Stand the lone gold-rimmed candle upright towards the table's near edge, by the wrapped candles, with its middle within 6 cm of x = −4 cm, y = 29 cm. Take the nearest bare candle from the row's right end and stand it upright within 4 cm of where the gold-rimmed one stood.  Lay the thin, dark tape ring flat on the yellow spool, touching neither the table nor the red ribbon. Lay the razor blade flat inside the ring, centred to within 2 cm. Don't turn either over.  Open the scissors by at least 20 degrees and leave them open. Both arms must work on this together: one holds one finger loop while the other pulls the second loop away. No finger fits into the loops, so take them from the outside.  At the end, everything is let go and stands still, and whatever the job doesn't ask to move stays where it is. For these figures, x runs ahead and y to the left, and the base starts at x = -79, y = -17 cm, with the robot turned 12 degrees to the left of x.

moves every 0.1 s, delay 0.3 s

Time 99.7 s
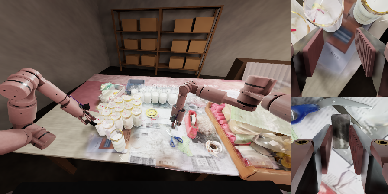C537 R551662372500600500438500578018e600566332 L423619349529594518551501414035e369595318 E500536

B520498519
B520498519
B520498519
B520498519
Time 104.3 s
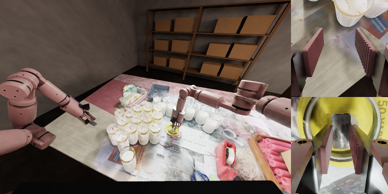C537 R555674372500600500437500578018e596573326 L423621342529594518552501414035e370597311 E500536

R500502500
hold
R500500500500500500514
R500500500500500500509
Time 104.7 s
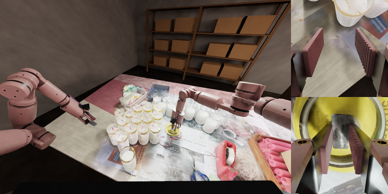C537 R555677372500600499437500578018e595575326 L423621342529594518552501414035e370597311 E500536

R500500500500500500505
hold
hold
hold
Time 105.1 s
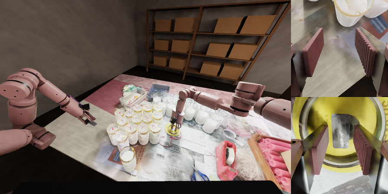C537 R555677372500600499437500578027e595575326 L423621342529594518552501414035e370597311 E500536

R500497500
R500493500
R500489500
R500487500
R500487501
R500487501
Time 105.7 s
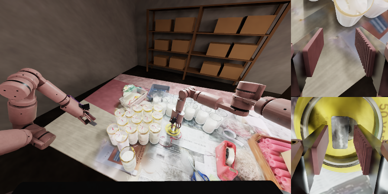C537 R554675372500600499437500578027e595574326 L423621342529594518552501414035e370597311 E500536

R500488500
R500490500
R500495501
hold
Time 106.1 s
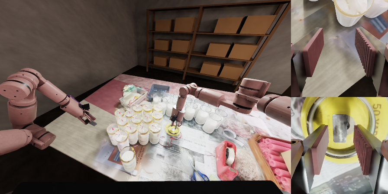C537 R554669372500600499437500578027e597571327 L423621342529594518552501414035e370597311 E500536

hold
hold
hold
R499501498e501501500
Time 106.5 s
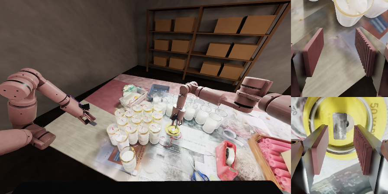C537 R554667372500600500437500578027e598570327 L423621342529594518552501414035e370597311 E500536

R497502494499502501500e502503500
R494502490497505502500e503506499
R490502485496506503500e504509499
R487502481496508504500e506512498
R486501479495510504500e508514497
R486500479494512505500e508516497
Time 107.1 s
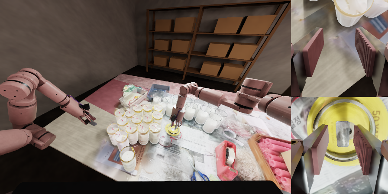C537 R552668369498600497441501581027e599572327 L423621342529594518552501414035e370597311 E500536

R486497480495514505500e510517496
R488494482495516504500e512518495
R490492486495518504500e512519494
R494489491496520505500e514520493
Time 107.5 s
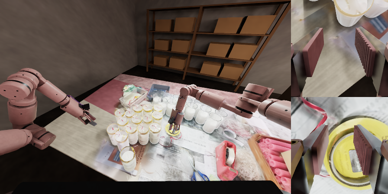C537 R546668360490599490455505589027e602578326 L423621342529594518552501414035e370597311 E500536

R500487496497522504500e517521492
R506485501498524503500e516520491
R511484506499526503500e517519490
R519484511500528502500e517518489
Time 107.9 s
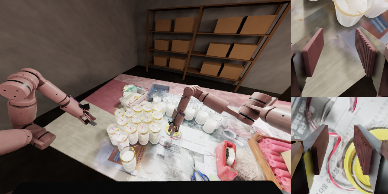C537 R542663354481597487482509598027e607586323 L423621342529594518552501414035e370597311 E500536

R526484514500530501500e517518489
R532484517501531501500e518516488
R539485518502532500500e519515488
R545485518503533500500e519514487
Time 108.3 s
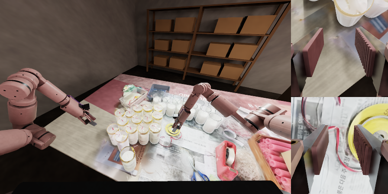C537 R549656358474596495523511597027e615594319 L423621342529594518552501414035e370597311 E500536

R549485517504533500500e519513487
R553486515504533499500e518511487
R555486513505533498500e517509488
R555485510505531499500e517508488
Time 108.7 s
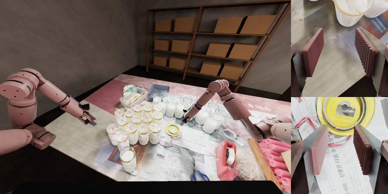C537 R566649366475596511567509574027e622600314 L423621342529594518552501414035e370597311 E500536

R553486506506529499500e516507488
R551487503506528499500e515506489
R547487501506525499500e513504490
R542488500506522499500e512503492
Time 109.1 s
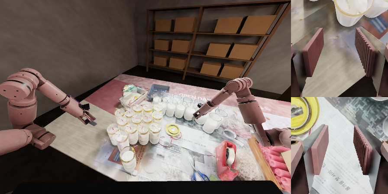C537 R589643371486595528594504534027e630604309 L423621342529594518552501414035e370597311 E500536

R535489499505519499500e510502493
R528491498504515499500e507501495
R520494498503510499500e505501496
R511497498502505499500e503501497
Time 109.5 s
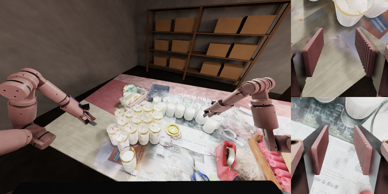C537 R608637372500592538600501498027e635606305 L423621342529594518552501414035e370597311 E500536

R504499499e502500499
hold
hold
hold
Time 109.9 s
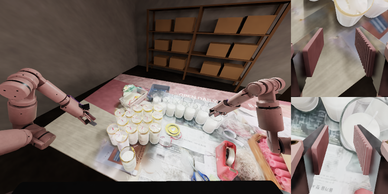C537 R615635371506591542599500485027e637606303 L423621342529594518552501414035e370597311 E500536

hold
R498502501
R496505502500501501500
R495508503
R495510503
R498512504
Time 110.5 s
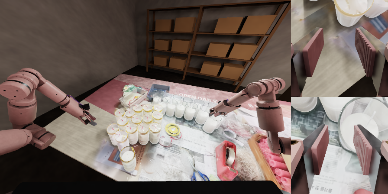C537 R616635372506591542599500484027e637606303 L423621342529594518552501414035e370597311 E500536

R500512505
R500512504
R501512504
R501512504
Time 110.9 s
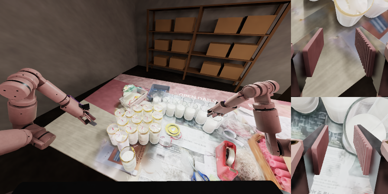C537 R614639374506590542599501483027e636608302 L423621342529594518552501414035e370597311 E500536

R501511504
R500508503
R500506502
R500503501499500500473
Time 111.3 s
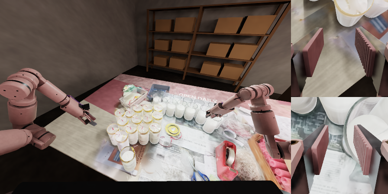C537 R615644376506590542599501483027e636610300 L423621342529594518552501414035e370597311 E500536

R500501500499500500473
R500500500500500500485
R500500500500500500493
R500500500500500500493
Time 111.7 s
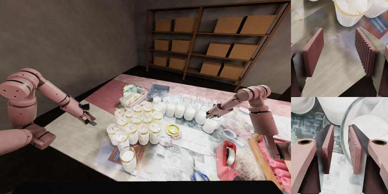C537 R615646377507591541599500483012e635611299 L423621342529594518552501414035e370597311 E500536

R500500500500500500493
R500497500
R500493500
R500489500
R500487499
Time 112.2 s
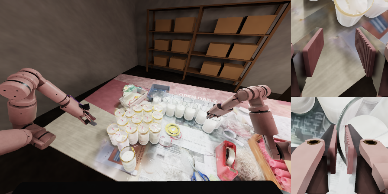C537 R615646376507591541599500483008e635610300 L423621342529594518552501414035e370597311 E500536

R501486499
R501486498
R501486498
R501486498
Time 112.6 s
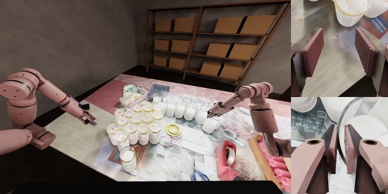C537 R614643375506591540599501483007e635609302 L423621342529594518552501414035e370597311 E500536

R501485497
R501486497
R501488499
R500490499
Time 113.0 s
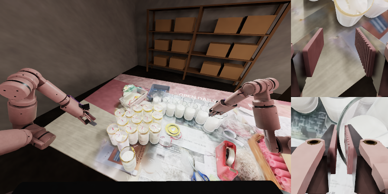C537 R615637374506591540599501483007e636606304 L423621342529594518552501414035e370597311 E500536

R500495499
hold
hold
hold
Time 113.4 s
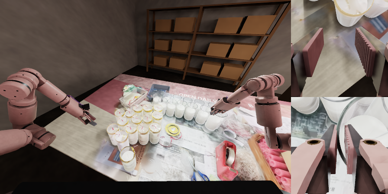C537 R615632373506591540599501483007e636604306 L423621342529594518552501414035e370597311 E500536

R498500500e499500500
R491501499500500502494e497501501
R482503498499500504494e494501503
R473505496498501505494e491500505
R464506493497501506494e487500506
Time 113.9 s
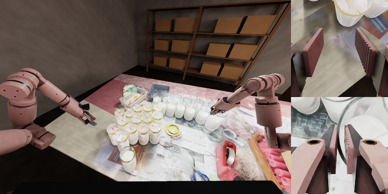C537 R614632373506591540599501483007e636604306 L423621342529594518552501414035e370597311 E500536

R457506491496501507494e484500508
R451507488495501507494e481499509
R447506484495501507494e479499509
R443504479494501507494e477498509
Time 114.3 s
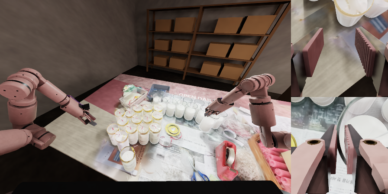C537 R602634370499593537598508481007e632604308 L423621342529594518552501414035e370597311 E500536

R441503475493501506494e475496510
R441502472493501505494e474495510
R443501468494500504494e473494509
R446500464494500503494e472493509
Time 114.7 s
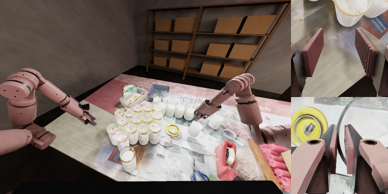C537 R579637362490595528596516477007e622603312 L423621342529594518552501414035e370597311 E500536

R450499462494501502494e471490509
R456498460495502500494e471488509
R462499459496501497494e470486509
R469500460497501496494e470485508
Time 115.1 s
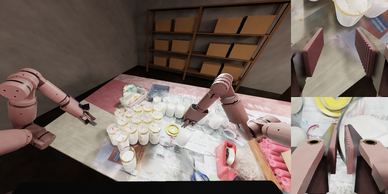C537 R555637347486597519594519472007e611600316 L423621342529594518552501414035e370597311 E500536

R476500462498502495494e472484506
R483501464500503493494e472483505
R489500468502503493494e473482504
R495501472504503492494e475483503
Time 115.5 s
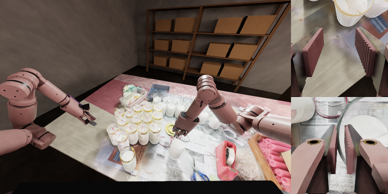C537 R541637330491599514593514467007e599594319 L423621342529594518552501414035e370597311 E500536

R500501477505503492494e476482502
R503501481506503493494e479483501
R506501486507504493494e481484500
R508501491508504493494e482484500
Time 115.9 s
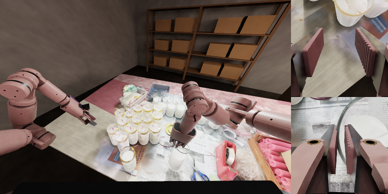C537 R537638316502598517592505461007e587587320 L423621342529594518552501414035e370597311 E500536

R509500494508503494494e485485500
R509499497508503495494e487487499
R508499499507503496494e489490499
R507499500505502497494e492492499
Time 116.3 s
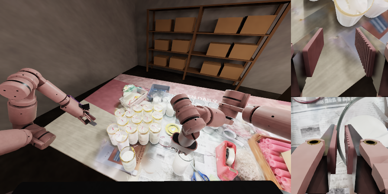C537 R541639311514595527589500455007e580580320 L423621342529594518552501414035e370597311 E500536

R505499501504501498494e495494499
R503499501503500499494e496496499
Re498499500
hold
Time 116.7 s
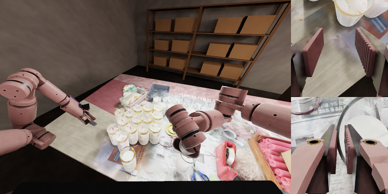C537 R544638310520592535587500451007e575576320 L423621342529594518552501414035e370597311 E500536

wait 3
R500504500
R500508500
R500511500
R500513500e502495502
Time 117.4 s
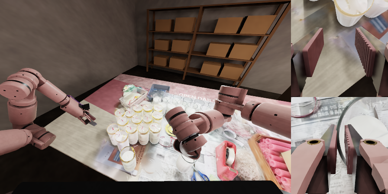C537 R544638310520591537587500451007e575576320 L423621342529594518552501414035e370597311 E500536

R500511501e502492503
R501508502
R501507500
R500505500
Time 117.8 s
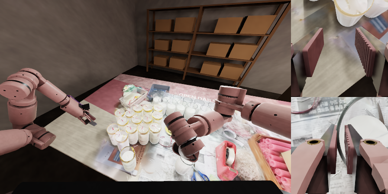C537 R544643310520591536588500452008e575576320 L423621342529594518552501414035e370597311 E500536

R500503500
hold
R500500500500501500519
R500500500500501500519
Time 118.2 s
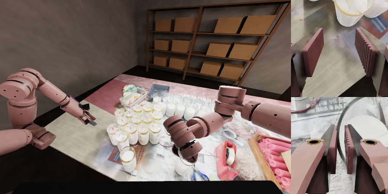C537 R544646310520591537588500452008e576576320 L423621342529594518552501414035e370597311 E500536

R500500500500500500516
hold
hold
hold
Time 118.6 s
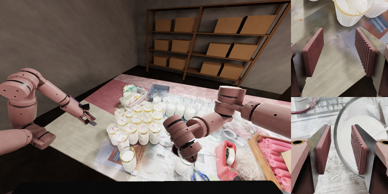C537 R544646310520591537587500451023e576576320 L423621342529594518552501414035e370597311 E500536

hold
R499497499
R499495498
R498492497
R497490496e494488500
R497489495e493487500
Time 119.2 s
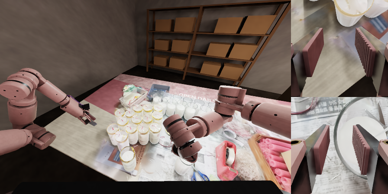C537 R544645310521591537587500451025e576576320 L423621342529594518552501414035e370597311 E500536

R497489496
R497490496
R497489496
R497489496500500500513
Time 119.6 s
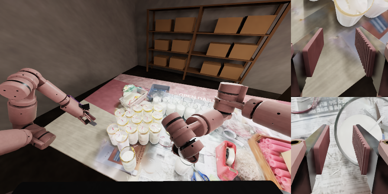C537 R543641309521591537587500451025e573572320 L423621342529594518552501414035e370597311 E500536

R497489496500500500513
R498491497500500500514e496487500
R498493497500500500508e497486501
R499496499500500500505
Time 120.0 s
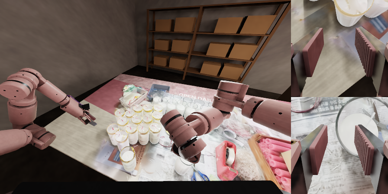C537 R542636307521591537587500451033e571570319 L423621342529594518552501414035e370597311 E500536

hold
hold
hold
R499488504e499495501
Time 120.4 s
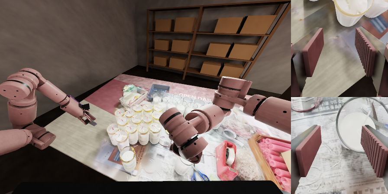C537 R542634306521591536587500451043e569566319 L423621342529594518552501414035e370597311 E500536

R498460510e499482502
R498440513e498472502
R499451509e498477501
R500479504e499490500
R500496501
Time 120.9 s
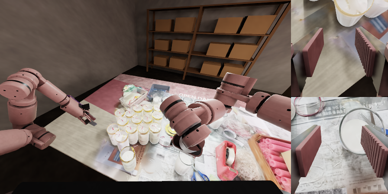C537 R541622308521591536588499452043e569562319 L423621342529594518552501414035e370597311 E500536

hold
hold
hold
R500503510e507499503
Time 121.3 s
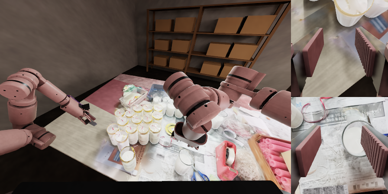C537 R541614310520591536587500451043e569557320 L423621342529594518552501414035e370597311 E500536

R500508530e521496510
R502509535e524496510
R503504519e512498505
R501500504
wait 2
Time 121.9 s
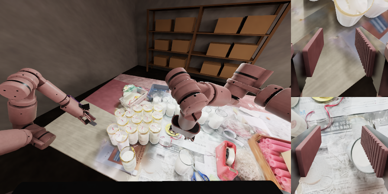C537 R541616320521591536587500451043e575556323 L423621342529594518552501414035e370597311 E500536

hold
hold
hold
hold
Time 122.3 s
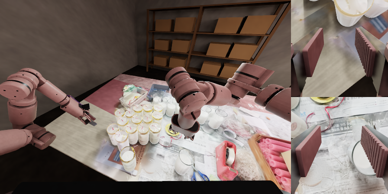C537 R541616320521591536587500451043e576556323 L423621342529594518552501414035e370597311 E500536

hold
hold
hold
hold
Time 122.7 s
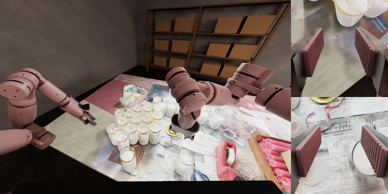C537 R541616320521591536587500451043e576556323 L423621342529594518552501414035e370597311 E500536

hold
hold
hold
hold
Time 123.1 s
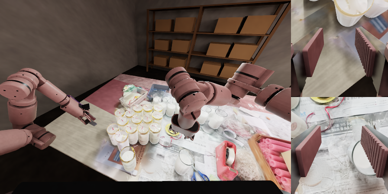C537 R541616320521591536587500451043e576556323 L423621342529594518552501414035e370597311 E500536

done
